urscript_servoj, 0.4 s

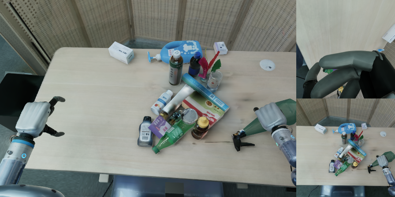R joints 29 -86 -4 -73 -65 62 -59, 404 -385 53, 7 -11 -99, 88 48 1, 91, tips -49 70 129, -58 149 131, -60 81 85, -70 68 75, -75 71 47. L joints -2 -58 -1 -105 89 88 8, 285 386 242, 40 -37 -84, 91 11 39, 99, tips -9 65 137, 0 155 137, 8 93 80, 28 73 79, 49 83 86. Camera 26 26 850, 50 10 -86, 9 -99 -6
servoj([0.4975, -1.4940, -0.0635, -1.2707, -1.1360, 1.0808, -1.0226]) # right
rq_move(28) # right
set_thumb([-0.049, 0.070, 0.129]) # right
set_index([-0.058, 0.149, 0.131]) # right
set_middle([-0.060, 0.081, 0.085]) # right
set_ring([-0.070, 0.068, 0.075]) # right
set_little([-0.075, 0.071, 0.047]) # right
servoj([-0.0276, -1.0066, -0.0160, -1.8370, 1.5545, 1.5316, 0.1348]) # left
rq_move(0) # left
set_thumb([-0.009, 0.065, 0.137]) # left
set_index([0.000, 0.155, 0.137]) # left
set_middle([0.008, 0.093, 0.080]) # left
set_ring([0.028, 0.073, 0.079]) # left
set_little([0.049, 0.083, 0.086]) # left

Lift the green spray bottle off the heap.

servoj([0.5030, -1.4673, -0.0633, -1.3079, -1.1256, 1.0731, -1.0320]) # right
rq_move(8) # right
